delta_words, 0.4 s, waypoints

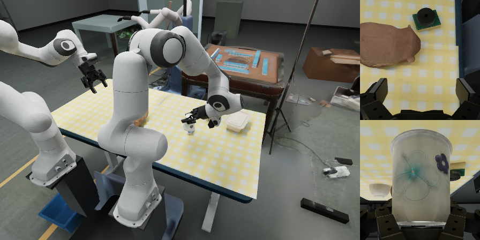R 34 661 861, -78 54 32, -39 -1 -92, 52. L -458 544 983, 42 88 -22, -36 -6 -93, 85. Camera 825, 0 62 79, 100 0 0

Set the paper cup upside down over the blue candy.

R right 16 down 52 near 18 tipnear 2 ccw 1 tipright 6 open 1 L left 56 up 12 near 10 tipaway 8 ccw 1 tipleft 23 open 1
